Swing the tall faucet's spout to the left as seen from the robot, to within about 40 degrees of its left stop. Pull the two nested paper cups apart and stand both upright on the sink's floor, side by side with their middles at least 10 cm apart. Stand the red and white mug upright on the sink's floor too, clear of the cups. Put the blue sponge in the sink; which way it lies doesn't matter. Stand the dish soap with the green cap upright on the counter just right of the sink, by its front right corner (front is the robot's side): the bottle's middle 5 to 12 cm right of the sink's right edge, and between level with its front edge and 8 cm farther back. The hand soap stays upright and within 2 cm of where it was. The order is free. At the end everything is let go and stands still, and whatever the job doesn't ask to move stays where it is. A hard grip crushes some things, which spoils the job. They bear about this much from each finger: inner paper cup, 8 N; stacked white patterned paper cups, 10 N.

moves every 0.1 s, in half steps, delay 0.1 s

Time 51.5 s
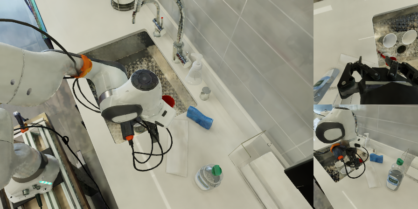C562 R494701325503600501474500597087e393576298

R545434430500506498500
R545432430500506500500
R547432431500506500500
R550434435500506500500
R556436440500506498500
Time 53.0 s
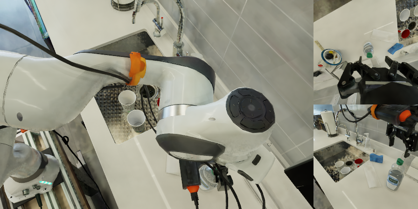C562 R539657282508600501489500599087e413583294

R517512494
R505512497
R500518500
R502518500
R502516500
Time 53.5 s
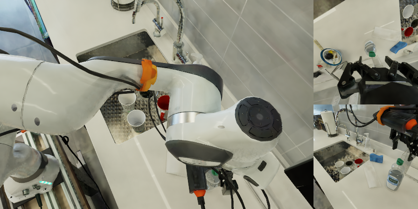C562 R541661281508600500490501600087e416585294

R502514500
R504514499
R502510500
R502504500
hold
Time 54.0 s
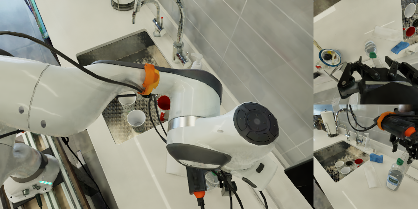C562 R541663281508600500490501600087e417585294

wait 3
R503526503
R505552505501500498500
R508574506
R509572504
R507560503
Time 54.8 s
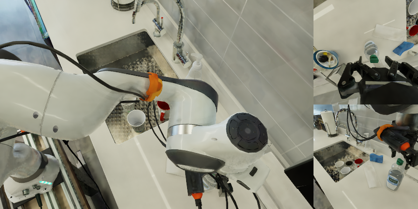C562 R542676282509600501490500600087e419586294

R507552503
R504538501
R502516501500500500460
R500500502502500500460
R500496502502500500460
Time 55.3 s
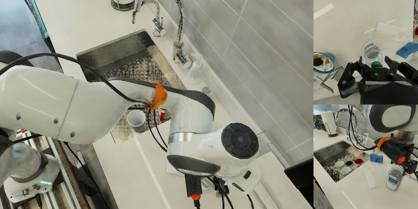C562 R543684282509600501490500600075e422588294

R498500500500500500460
R498502500500500502460
R498502500500500502460
R498502500500500500460
R500502500500500500460
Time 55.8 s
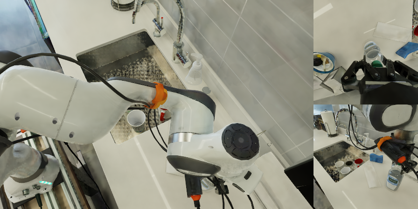C562 R543683282509600502490499600061e421588294

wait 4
R500490500
R500478500
R500454500
R502434500
R500452498
R500484498
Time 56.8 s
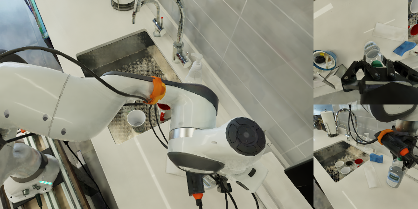C562 R543674282509600502490499599061e420587294

R501504496
R503496497
R501488498
R500490498
R500494498
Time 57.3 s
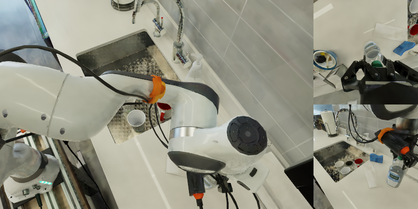C562 R543675282509600502490499600061e419586294

hold
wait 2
R475500508
R450500516
R429500521
R430500519
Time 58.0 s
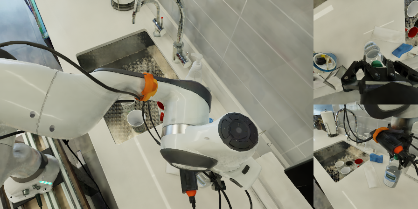C562 R535675285508600502490499600061e413583294

R434504518498502499490
R437504519
R435502522
R432500518
R432502518
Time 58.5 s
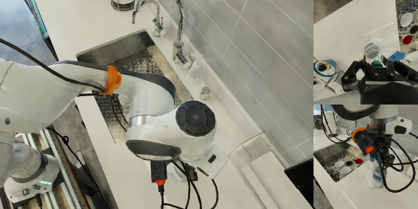C562 R518675289508600501491500600061e397577293

R433502520
R435502520
R434502518
R435500520
R435502522
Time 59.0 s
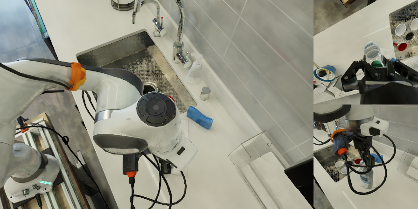C562 R501675294508600501491500600061e381575292

R435502520500502500490
R435502520
R433500520
R435500520
R459502510
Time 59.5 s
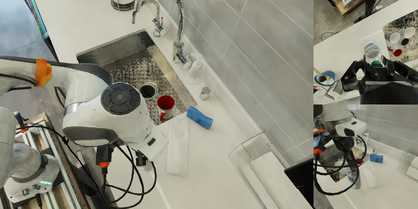C562 R484675299508600501492500600061e366575290

R467506508
R469510509
R460510514
R475504508
R490512502
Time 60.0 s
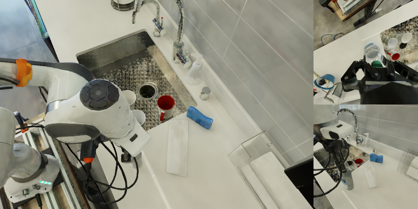C562 R476677302508600501492500600061e357577289

R498520500
R498522500
R499516502
R498514500
R498516500
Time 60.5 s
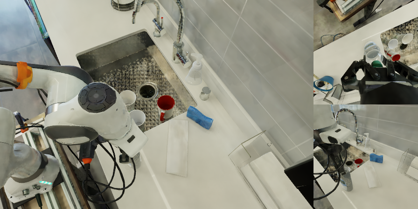C562 R475681302508600501492500600061e357577289

R499516502
R499512502
R500506502500500498526
R502502500500500498526
R500500500500500500526
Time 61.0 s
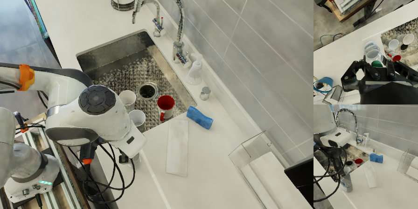C562 R475683302509600501492500600067e357577289

R498500500500500500520
R498502500500500500511
hold
hold
hold
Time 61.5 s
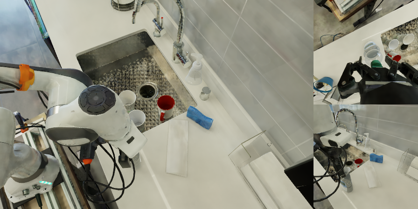C562 R475683302509600501492500600087e356577289

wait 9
R500468500
R500434500
R500398500
R500390502
R520420516499506504500
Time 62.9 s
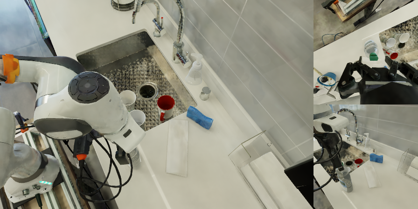C562 R475666302510600501492500600087e354578289

R537450526501512504500
R553496535501514504473
R555520534501516504473
R553530535500516502475
R553530535500516502485
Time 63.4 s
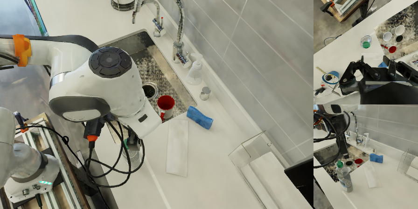C562 R487664310507600500505500600066e365576292

R552528531500516502494
R552530531501514504500
R553532533500514502500
R555532532500514502500
R553530533500514502500
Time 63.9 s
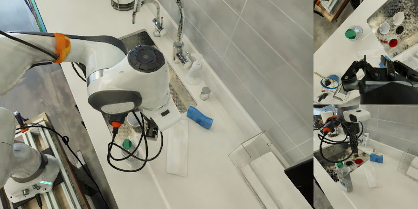C562 R500672318506600499519499598060e382575296

R553530533501514504500
R553530533500516502500
R553532533500516502500
R553532533500514502500
R554530530499514502500
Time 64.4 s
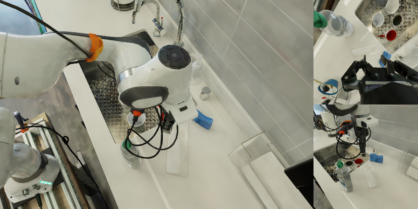C562 R512680326504600500533499594060e399578299

R555530532499514502500
R553532533499514502500
R552532531500514502500
R552532529499514502500
R552530531499514502500
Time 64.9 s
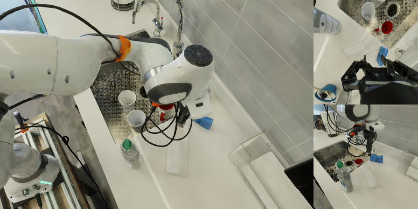C562 R526689335502600500546499589060e414584303

R552532531499514502500
R533518517499508502500
R528516512499508502500
R526512514499510502500
R533520519500508502500
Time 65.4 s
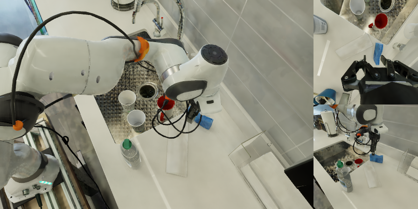C562 R535694340501600500554500584060e424591307

R522518513
R516508508500504500500
R512504509498506500500
R515510511
R514514507499502502500
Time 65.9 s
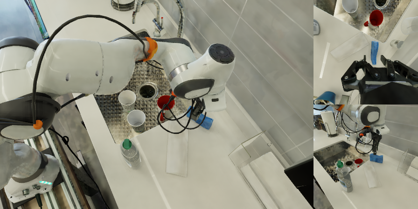C562 R539697344500600500558500582060e429595309

R515508503499504502500
R511506504
R512508507500502500500
R510508506
R507504503
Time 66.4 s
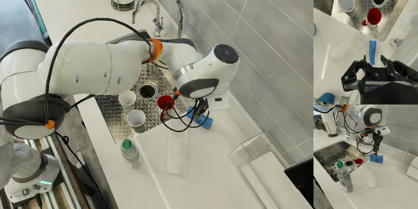C562 R542699345500600500560500580060e432598310

hold
hold
hold
hold
hold
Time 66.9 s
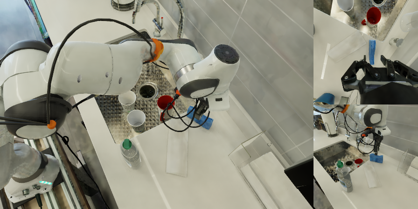C562 R542699345500600500560500580060e433599310

hold
R500526502
R501554504
R503572503
R502562501
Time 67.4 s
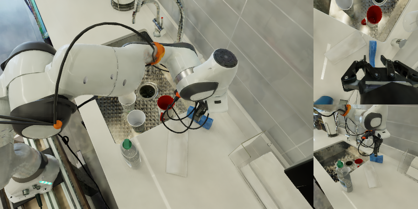C562 R542709345499600500559501580060e434601311

R502530500
R500508500500500500460
R500498500500500500460
R500498500500500500460
R500500500500500500460
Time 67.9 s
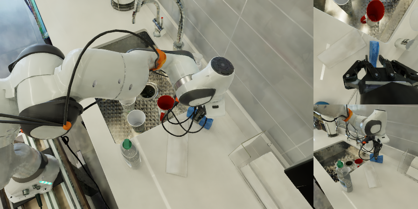C562 R543712345499600500560500580038e436603312

R498500500500500500462
R498500500500500500471
R500500500500500500481
R500500500500500500489
R500500500500500500489
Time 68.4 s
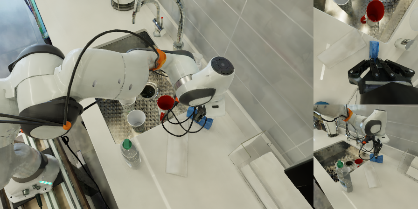C562 R543712345499600500560500580011e436602311

R500500500500500500489
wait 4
R500488500
R500476500
R500452500
R500440500
R498462500
R498490500
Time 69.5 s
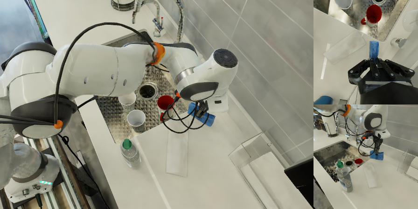C562 R543701345499600500560500580011e434600311

R500510502
R502504501
hold
hold
hold
